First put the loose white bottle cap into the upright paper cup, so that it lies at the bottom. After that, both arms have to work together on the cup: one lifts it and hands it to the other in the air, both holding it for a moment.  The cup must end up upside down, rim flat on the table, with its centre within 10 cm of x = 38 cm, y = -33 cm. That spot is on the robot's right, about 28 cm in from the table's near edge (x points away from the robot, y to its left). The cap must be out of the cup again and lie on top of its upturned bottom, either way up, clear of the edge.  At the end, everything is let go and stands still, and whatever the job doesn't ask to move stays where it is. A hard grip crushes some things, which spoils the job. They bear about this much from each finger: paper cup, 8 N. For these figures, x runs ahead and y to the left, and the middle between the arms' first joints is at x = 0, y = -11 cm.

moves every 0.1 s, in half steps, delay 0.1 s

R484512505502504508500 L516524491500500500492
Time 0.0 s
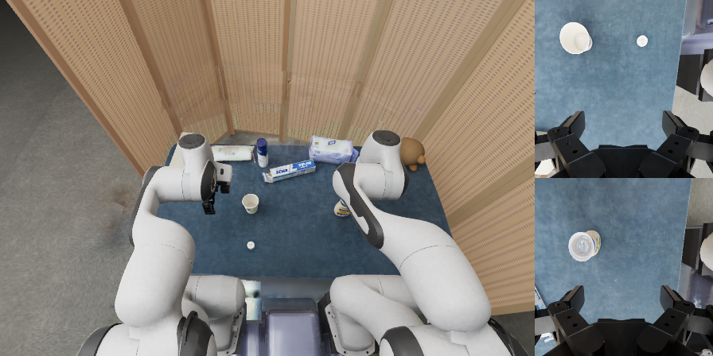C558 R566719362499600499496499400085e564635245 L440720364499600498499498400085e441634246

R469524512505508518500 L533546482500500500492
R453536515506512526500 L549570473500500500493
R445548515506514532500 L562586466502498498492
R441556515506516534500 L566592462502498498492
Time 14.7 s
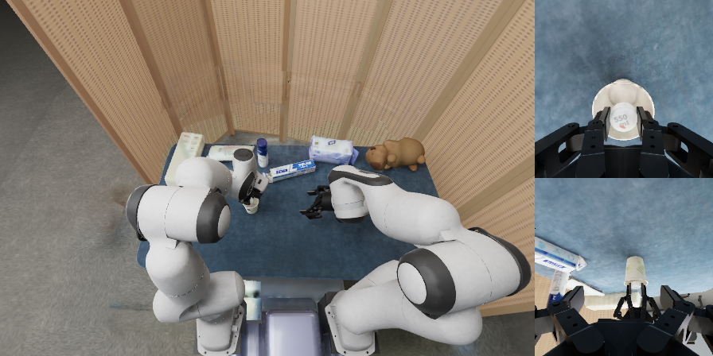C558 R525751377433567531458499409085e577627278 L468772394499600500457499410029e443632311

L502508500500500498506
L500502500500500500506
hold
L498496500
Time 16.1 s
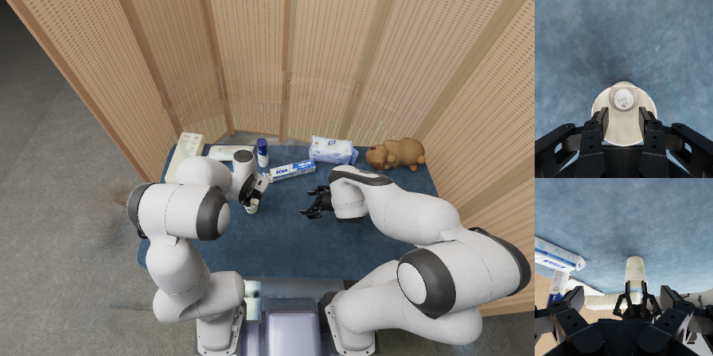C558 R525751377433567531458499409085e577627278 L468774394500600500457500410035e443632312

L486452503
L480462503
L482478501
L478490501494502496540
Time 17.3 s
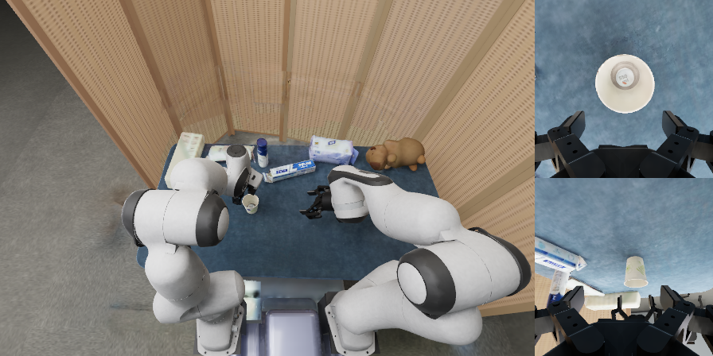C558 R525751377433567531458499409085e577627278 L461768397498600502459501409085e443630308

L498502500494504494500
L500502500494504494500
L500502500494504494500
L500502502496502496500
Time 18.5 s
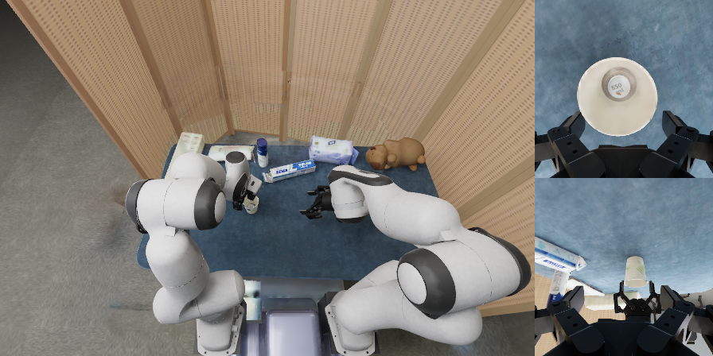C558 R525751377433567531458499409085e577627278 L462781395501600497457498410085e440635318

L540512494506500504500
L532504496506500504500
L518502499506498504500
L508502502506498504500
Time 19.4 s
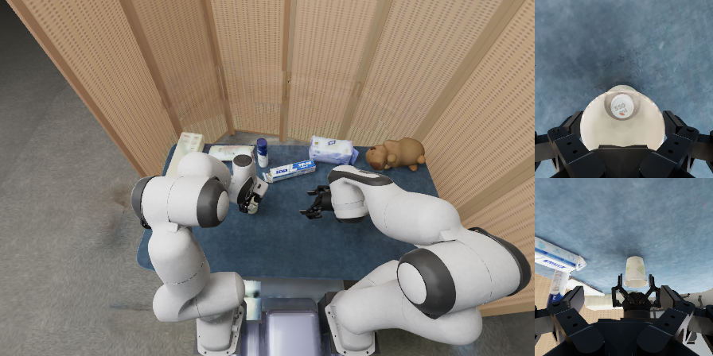C558 R525751377433567531458499409085e577627278 L468783393501600498457498410085e441636321

L504502498
L502504496502500500485
L500504494500500500485
L496502494500500500486
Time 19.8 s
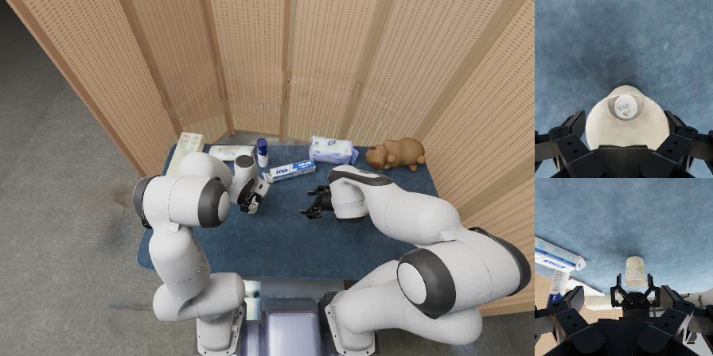C558 R525751377433567531458499409085e577627278 L469783394500600500457500410070e442636321

L496502496
L498500496
hold
hold
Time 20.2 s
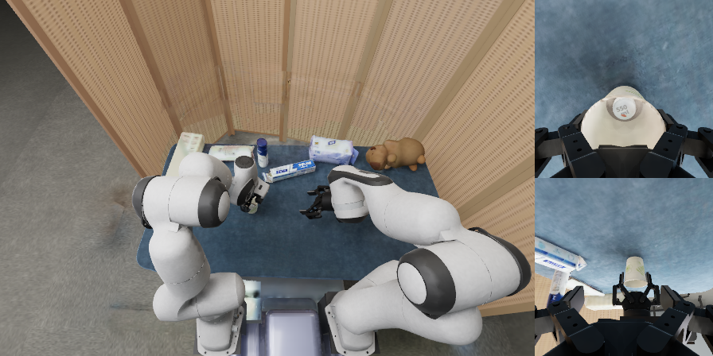C558 R525751377433567531458499409085e576627278 L468783393500600500457500410069e442635320

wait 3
R492506498504500508500 L506470498
R484512497507500516500 L514440493
R478516495511500519500 L518420491
R476524493511500525500 L527400484
R476530495514500527500 L533388478
R480528499513500523500 L531400474498504498500
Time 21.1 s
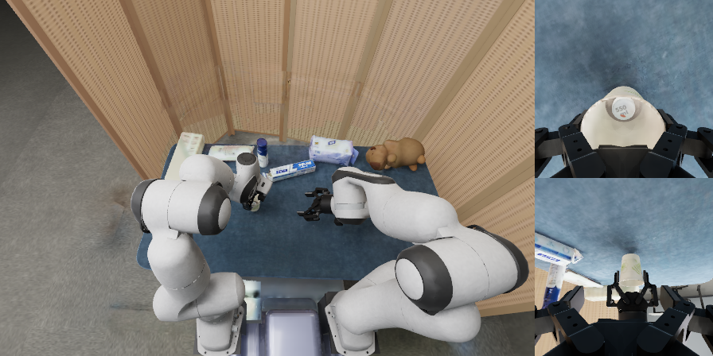C558 R522751375427560534458499409085e576627280 L472776394500600500459500409069e444633315

R480530501513500523500 L544414465493504488500
R478528503515502525500 L558428459487504477500
R480524505515502523500 L558444457487504475500
R482526505515502523500 L570452456484506473500
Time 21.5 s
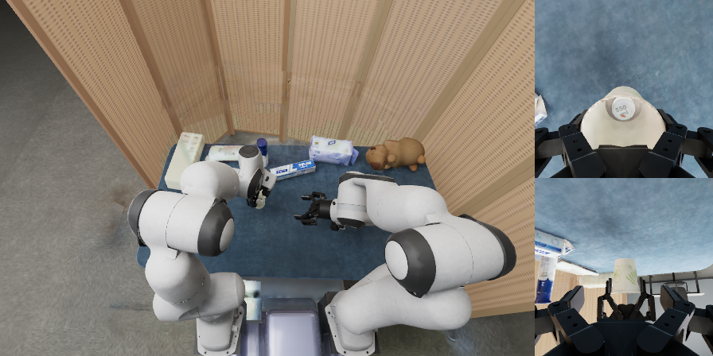C558 R518754374420549535459498409085e573627287 L479765391506600498459500409069e446630305

R484524507515504523500 L580458457484506471500
R484522509515504523500 L584460457486506471500
R493520512513506515500 L570464470491506477500
R497518514513506513500 L563462474491506479500
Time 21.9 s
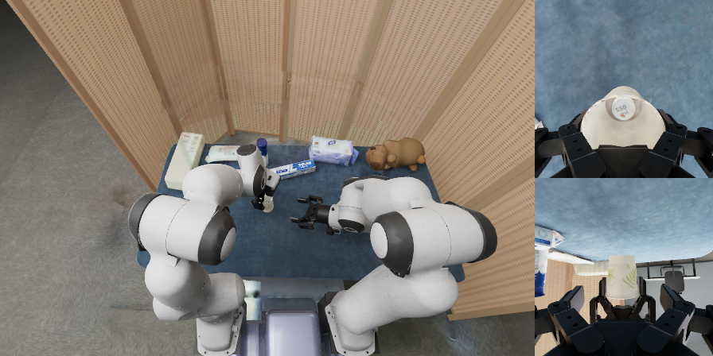C558 R514757372415538536460497408085e568627296 L487762385518598491460499409069e448629301

R497514516513506511500 L559462479491506480500
R497508518515506513500 L557462479493506478500
R501508520513508511500 L553464481493506480500
R503510522513508509500 L549466483495506482500
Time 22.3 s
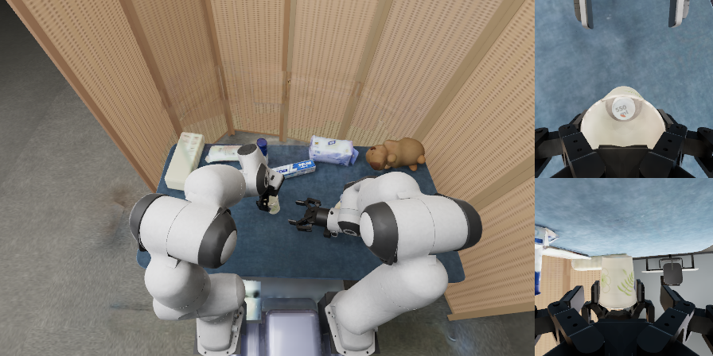C558 R512759371412532536461496408085e565629301 L493761383524596488460499408069e448629301

R507508524512508507500 L545466483495506484500
R507506524512508507500 L543466485495506484500
R507506526512508507500 L541466486497506484500
R507506526512508505500 L541466486497506484500
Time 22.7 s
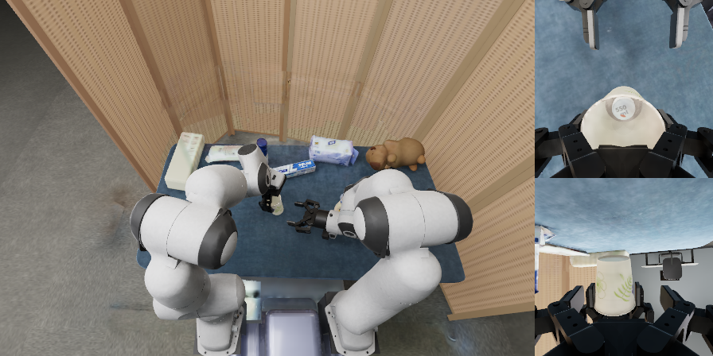C558 R511760370411529536461496408085e563630305 L496760381528595486460498408069e449629300

R510506527512508505500 L539466488497508486500
R512504527512508503500 L533468488497508488500
R512502529512508503500 L530470492499506488500
R514502529512508501500 L528470492499506488500
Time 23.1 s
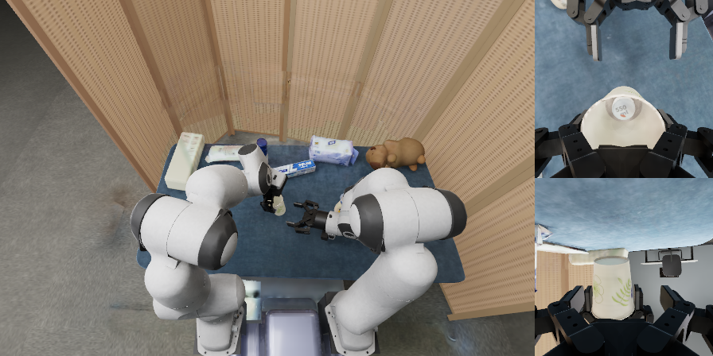C558 R510760370411527536461496408085e561630307 L498759380530594485460498409069e449629300

R514500529512508501500 L526472493499506490500
R513502523508508502500 L524472493499506490500
R509504516504504500500 L520474495500506492500
R504502506 L514482497
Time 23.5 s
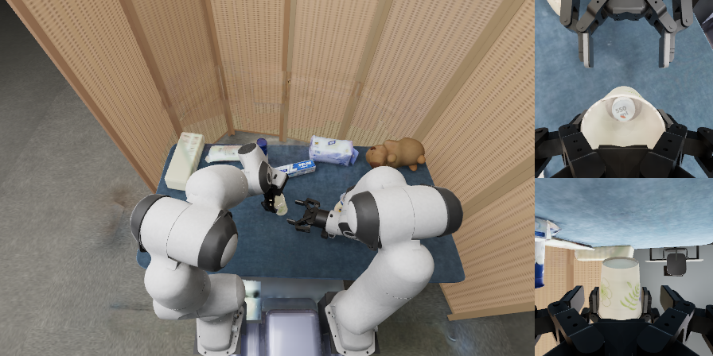C558 R512760373412524541458499409085e560631309 L501757380533593484458499409069e449628299

L506490498
R498496500
R498496498 L500504500
R498496498 L498506500
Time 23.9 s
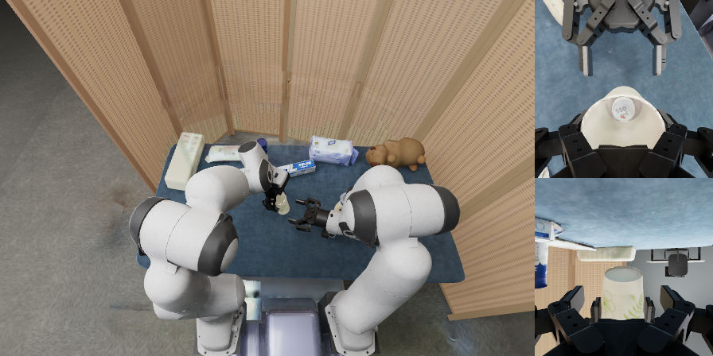C558 R512761374412525541458500409085e560632310 L502755379534593483457500410069e449628298

R498496496 L498506500
R498496498 L498506500
R498496498 L498506500
R498496496 L498506500
R498496498 L498506500
R498496496 L498506500
R498496496 L498506500
R498496496 L498506500
R498496496 L500504502
R498496498 L500504502
R498496496 L500502504
R498496496 L500502504
R498496496 L500500504
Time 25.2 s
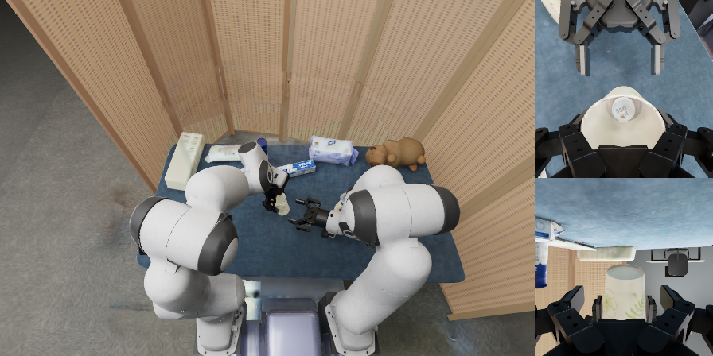C558 R512761374412525541458500409085e560632310 L502755379534593483457499410069e449628298

R498498496 L500500506
L500500506
L500500506
L500500506
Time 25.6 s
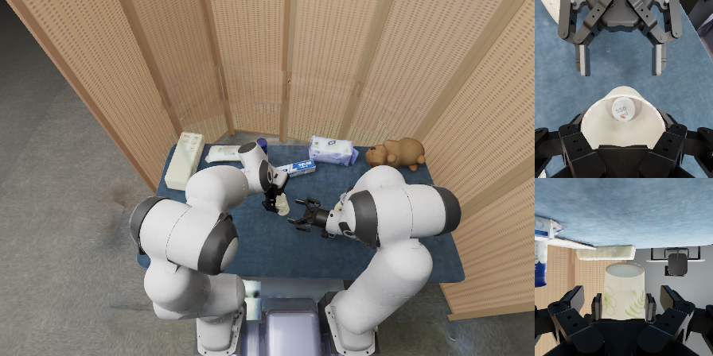C558 R512760373412524541458500409085e560631310 L501756379534592483457499410069e449628298

L500500504
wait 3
R477506511
R455508521
R453510523
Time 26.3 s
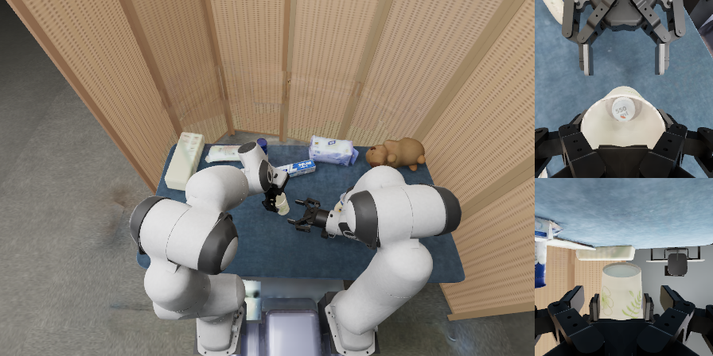C558 R511760373412524541458500409085e560631309 L501756379534593483457500410069e449628298

R450514529
R456520533
R462524534
R470530532
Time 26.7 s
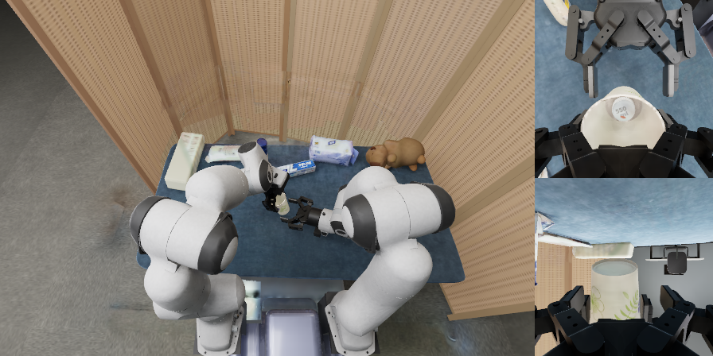C558 R504759375412523540458500409085e557631309 L502756379534593483457500410069e449628298

R474534530
R478538527
R480538527
R480538527
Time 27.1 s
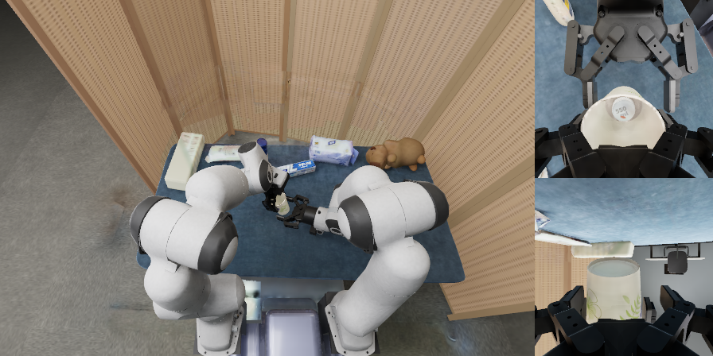C558 R500759377412523540458500409085e555632310 L502756379534593483457500410069e449628298

R485534525
R485534523
R485532523
R489532523
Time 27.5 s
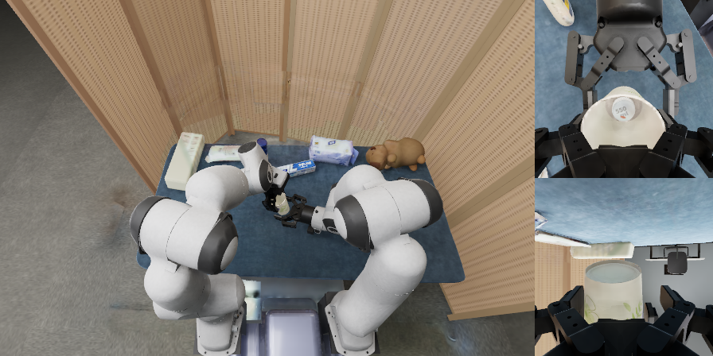C558 R498760378412523540458500409085e553633311 L502756379534593483457500410069e449628298

R491532521
R495530518
R497530518
R497530518
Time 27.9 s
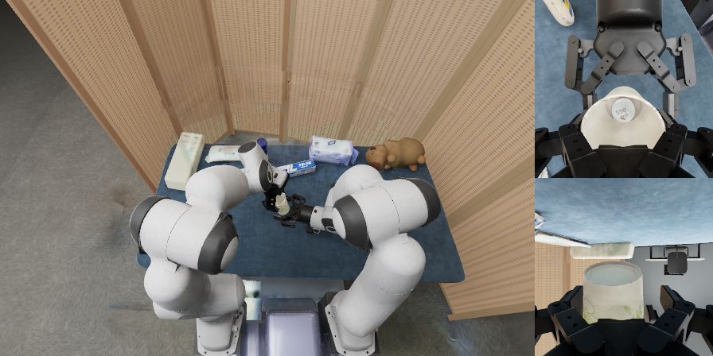C558 R497760378411523540459500409085e553633312 L502756379534593483457500410069e449628298

R497528518
R497528514
R496526508
R498518502
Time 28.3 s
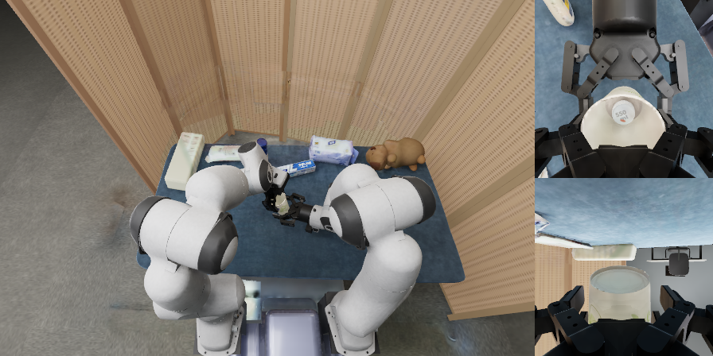C558 R497763380412525541458500409085e551634314 L502756379534593483457500410069e449628298

R500508500
hold
R502492498
R504490498
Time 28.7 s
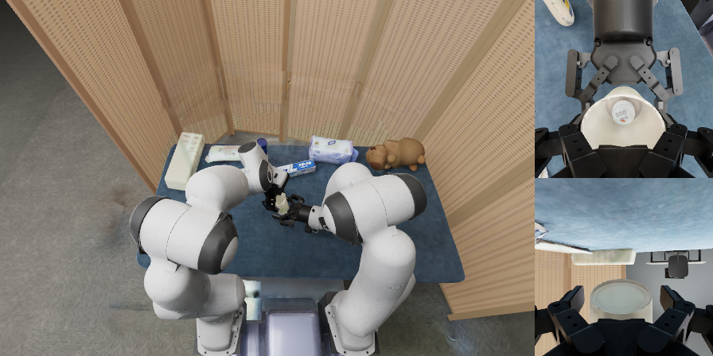C558 R496765381412526540458499409085e549636316 L502756379534593483457500410069e449628298

R504490498
R504492498
R504492498
R506492498
R506492498
R506492498
R506492498
R504492498
R504494496
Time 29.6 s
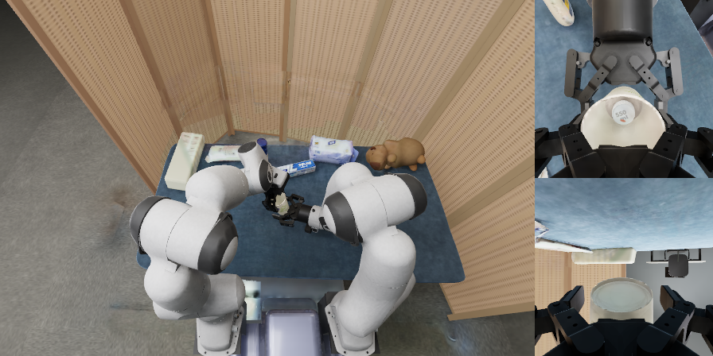C558 R496765381412525540458499409085e549636316 L502756379534593483457500410069e449628298

R502494496
R502496496
hold
R500500500500500500470
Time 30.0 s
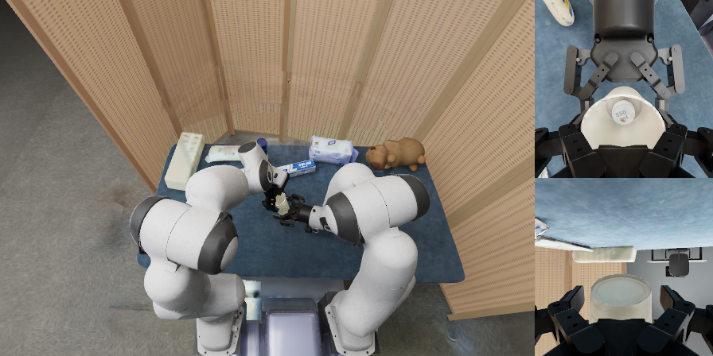C558 R497764380412524541458500409085e550635315 L502756379534593483457500410069e449628298

R500502500500500500470
R500504500500500500471
R500504502500500500485
R498504500
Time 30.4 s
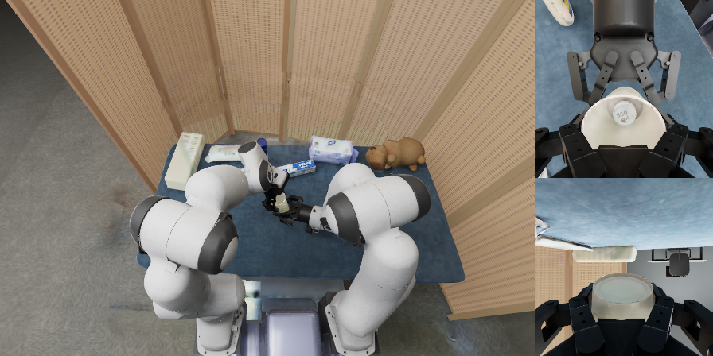C558 R497764380412524541458500409056e550635315 L502756379534593483457500410069e449628298

hold
hold
hold
hold
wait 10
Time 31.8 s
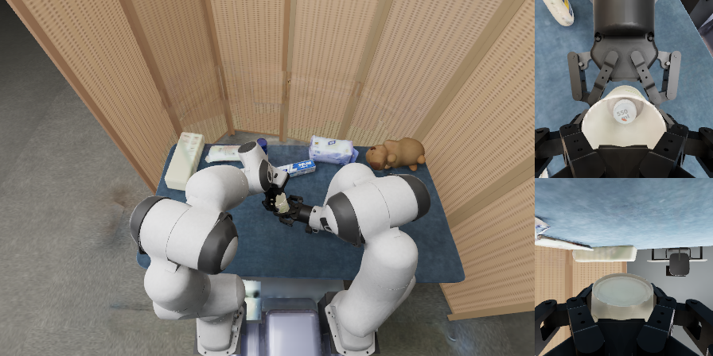C558 R497764380412524541458500409055e550635315 L501756379534593483457500410069e449628298

hold
hold
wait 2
L500498500500498500516
L500498500500498500516
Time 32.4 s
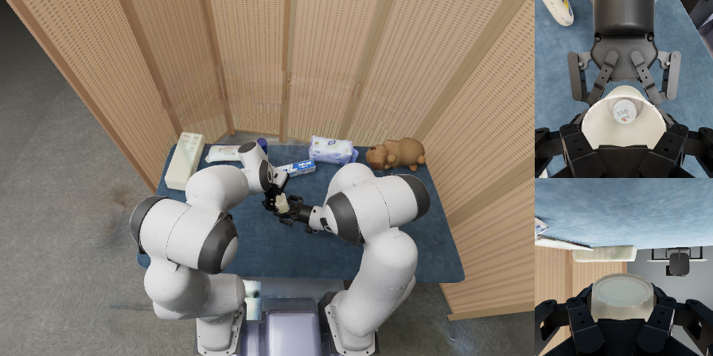C558 R497764380412524541458500409055e550635315 L501756379534593483457499410070e449628298

L500498500500498500514
hold
R500498504
R500498504
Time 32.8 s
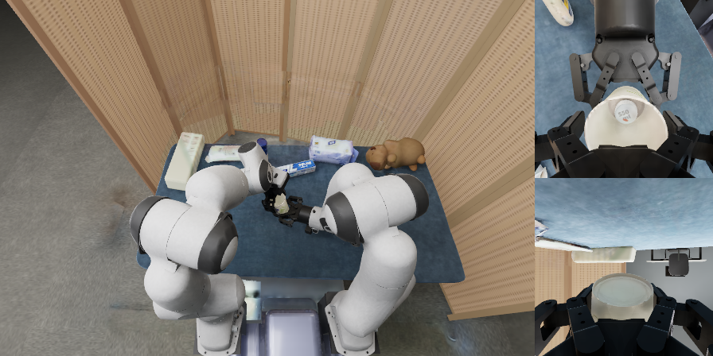C558 R497764380412524541458499409055e550635316 L501756379534593483457499410085e449628298

R502498504
hold
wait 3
R512504493 L490470505
R521506485 L480444509
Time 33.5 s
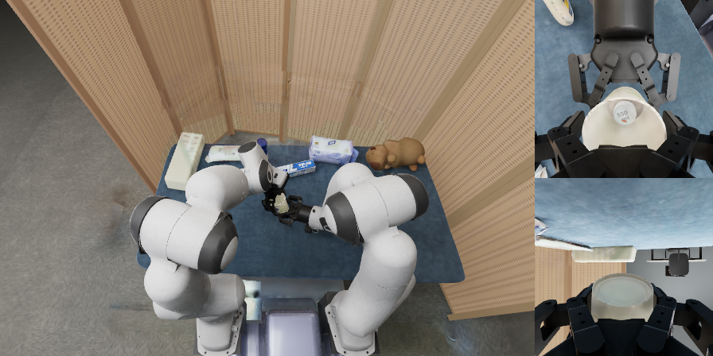C558 R496764380412524541458500409055e550636316 L501756379534593483457499410085e449628298

R523508483 L479436509
R538512470490504505500 L475422511504502504500
R550514459481506511500 L473420510504504508500
R542510462444514529500 L474438506511506519500
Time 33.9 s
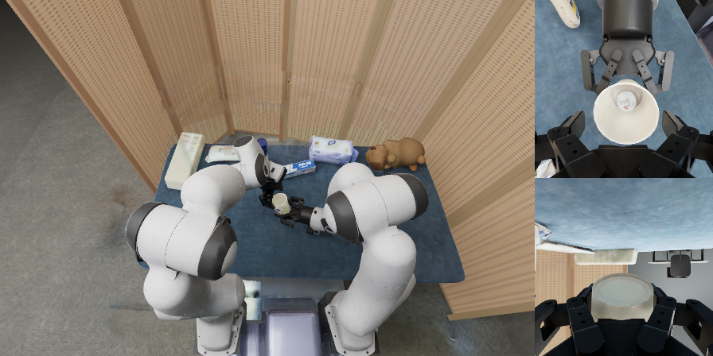C558 R500766379413525542455497410055e550636317 L498747382534593484458500409085e449627293

R528502468409522547500 L478458501516508531500
R515496477383528561500 L484478499518510539500
R503492482374530565500 L492488494520512541500
R497492480368530568500 L496494498522512541500
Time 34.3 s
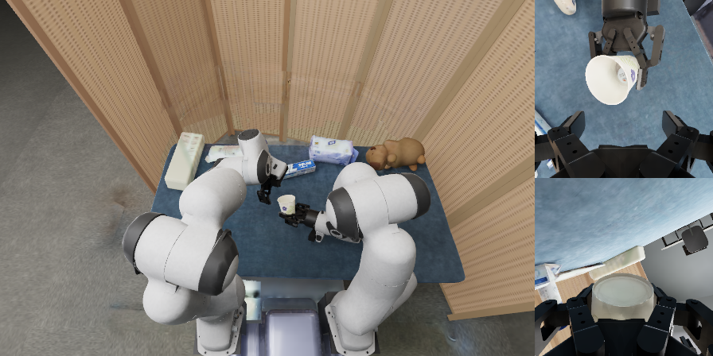C558 R504768377414525544449452428055e551636318 L495742383521597488455499411085e450627288

R497492478366530570500 L496496502526512541500
R505502476391524558500 L494496502520508529500
R512514471417516549500 L494496500515506517500
R518524467436510540500 L490496501509504510500
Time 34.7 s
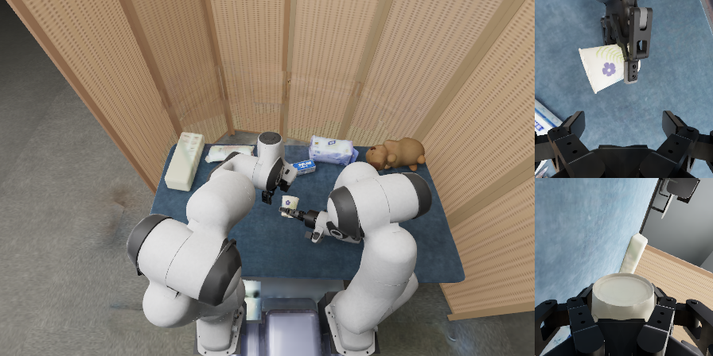C558 R504767377414524544464409480055e552637319 L496742382503600496451498413085e452627286

R520536463444508537500 L488498501508502506500
R518536465448506535500 L488498501506502506500
R514532467448506535500 L490500501506502506500
R508522473448506533500 L492498498506502504500
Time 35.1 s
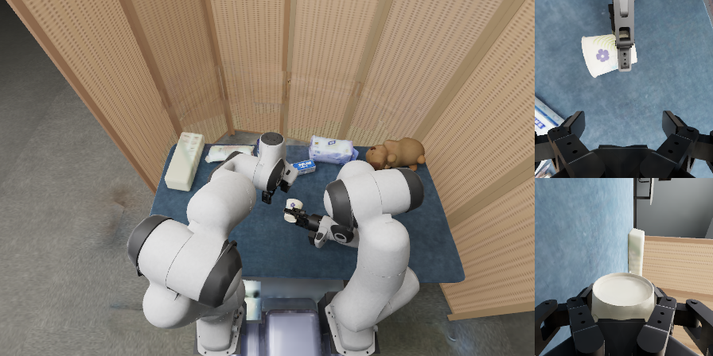C558 R507772375413521545480402509055e551640325 L495742383501600497450498414085e452627285

R503512480448504531500 L496498496
R497502486446504533500e521508519 L498498496
R493494490442504533500e525502511
R493490490440506536500
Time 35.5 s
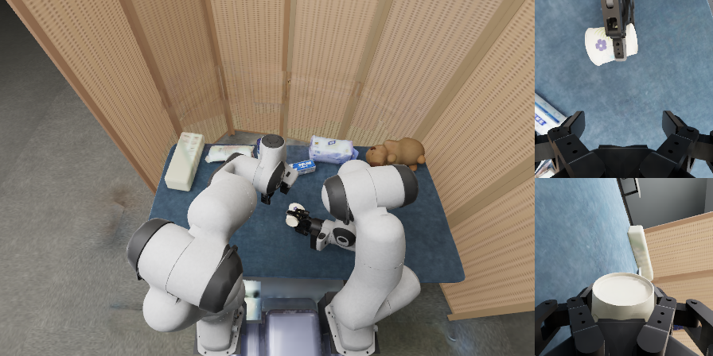C558 R509775373413520545498407538055e552644330 L494741382500600500449500414085e453627283

R495492490438506534500
R497494490438506534500 L502502502
R495494488438506532500 L502502502
R495496488436506532500 L504502502
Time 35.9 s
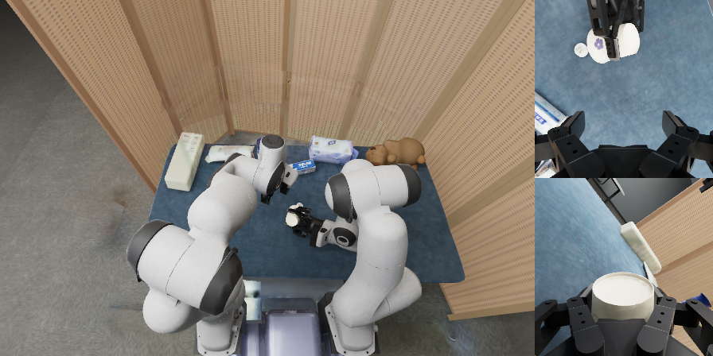C558 R509775373413519545514421560055e554644331 L494741382500600500449500414085e453627282

R495496488434506534500 L504502502
R497484488440504532500 L504502502
R497474490446504529500 L504502502
R515472485449502527500 L504502502
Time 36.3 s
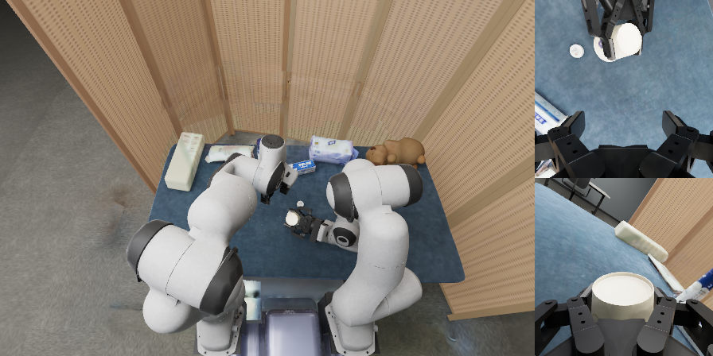C558 R509774373413519545530447579055e555644331 L494741382500600500449500414085e453627282

R531470480451502527500 L504502502
R553470475453502527500 L504502502
R572472472453504527500 L504502502
R586474469456506529500 L504502502
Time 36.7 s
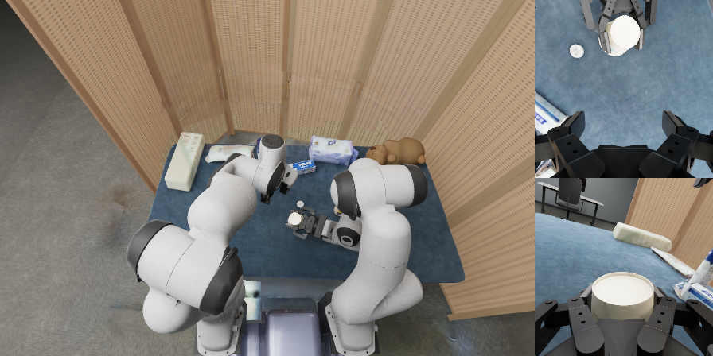C558 R514774372412519543538474589055e559644332 L494741382500600500449500414085e453627282

R594476462456508531500 L504502502
R592480459465504526500e570500500 L504502502
R584486457477502519500e564504504 L504502502
R570490462485500515500 L504502502
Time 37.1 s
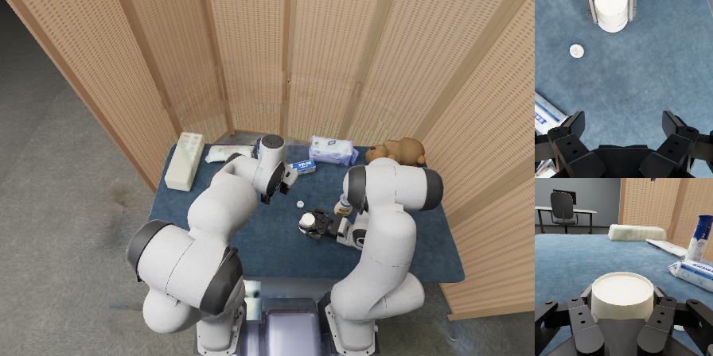C558 R528773369412518544544494590055e567644332 L494741382500600500449500414085e453627283

R556492465491498513500 L504502502
R542494469493496510500
R532496472494494508500
R527496476496492508500
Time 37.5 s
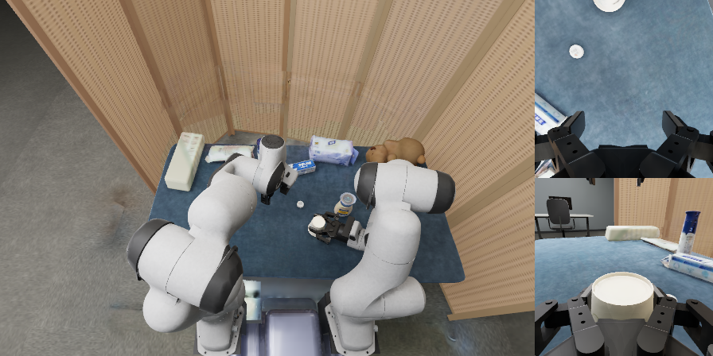C558 R536773366413516546546497589055e573645333 L494742382500600500449500414085e453627283

R523494481496492506500
R521494483498492506500
R521492481498494506500
R521492481498494506500
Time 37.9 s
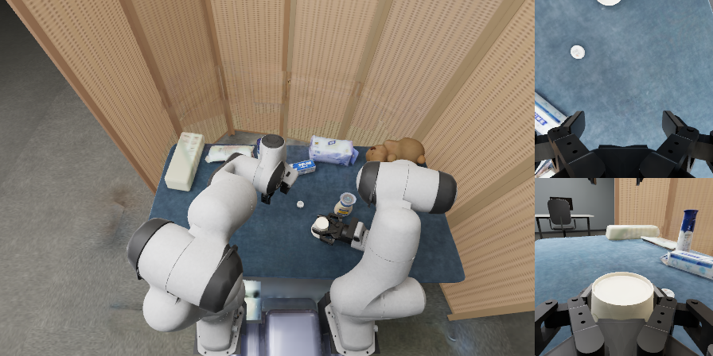C558 R539774365412516545545498589055e574646334 L495742383500600500449500414085e453627283

R519492481498494506500
R515492481498494506500
R509492483498494506500
R503492484498494506500
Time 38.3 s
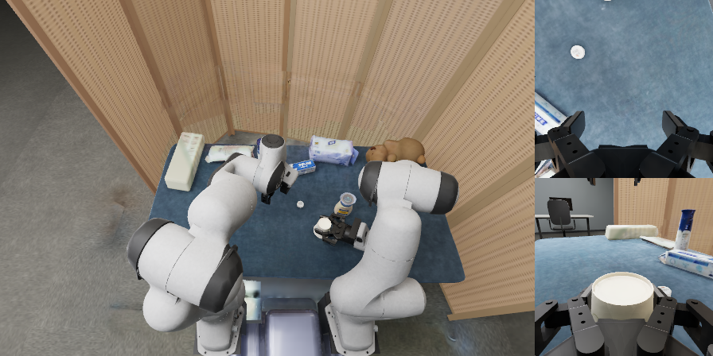C558 R542774365413516546546498589055e576646334 L495742383500600500449500414085e453627283

R501490484498492506500
R501490484498492506500
R501490484498492506500
R503494488498496506500
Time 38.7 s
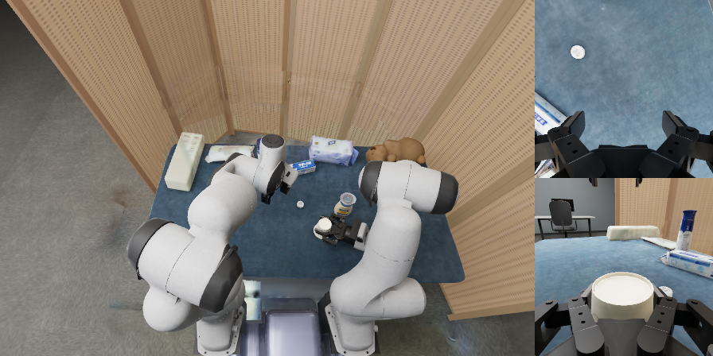C558 R542774364412516544545498590055e576646334 L495742383500600500449500414085e453627283

R504496492
R502498496
hold
hold
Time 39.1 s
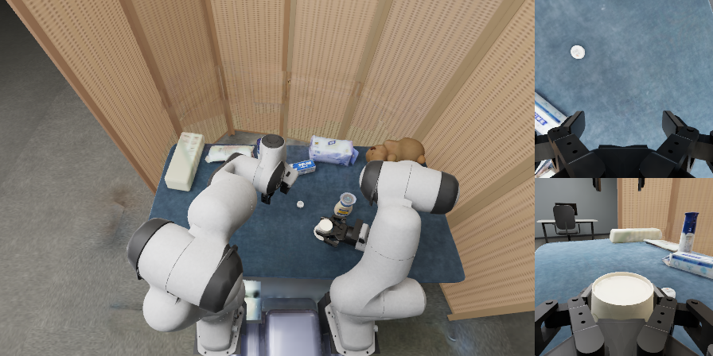C558 R542773363411514543544500590055e577647335 L495742383500600500449500414085e453627283

hold
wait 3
R498516500
R498532500
R498542500
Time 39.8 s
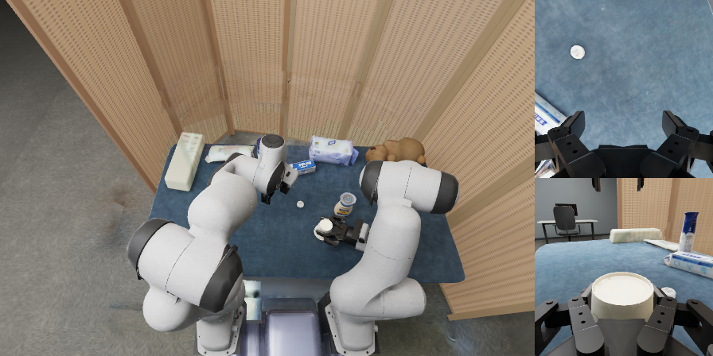C558 R542773363411514543543501590055e577648335 L495742383500600500449500414085e453627283

R496548502
R496546502
R496540504
R496530506506502498500
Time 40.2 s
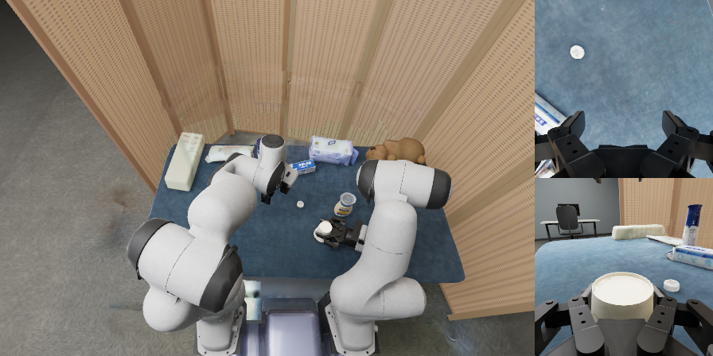C558 R543778362410514541542503591055e577652340 L495742383500600500449500414085e453627283

R496522508506504498500
R497514510506504498500
R499514510504504496500
R499514510504504496500
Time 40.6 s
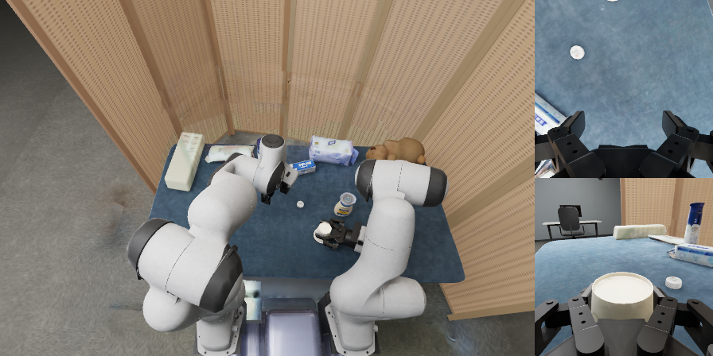C558 R542780362410513541541502591055e577655342 L495742383500600500449500414085e453627284

R499514510504504496500
R498514508504504496500 L523514511500500500490
R498512506502504496500 L547528519500500500490
R500512504 L568542530500498500491
R502510502500502496530 L583552541502498502489
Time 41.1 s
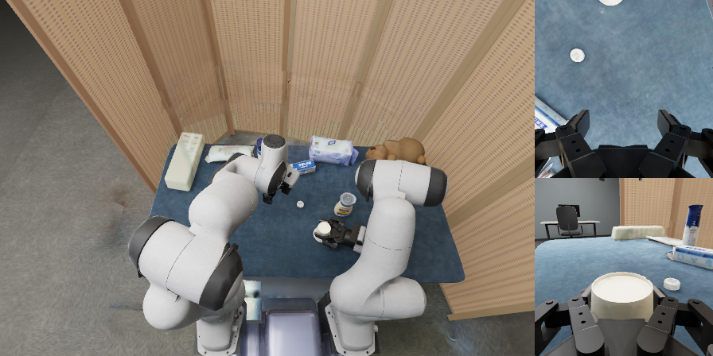C558 R542780363410512542542500591055e578655343 L497743382500600499448499414075e453627286

R504510502498502496530 L587558551502496502489
R504508502498502496529 L589560553502496500491
R500502498500500500518 L585564553502496498492
R498496498500500500506 L583570551502496498492
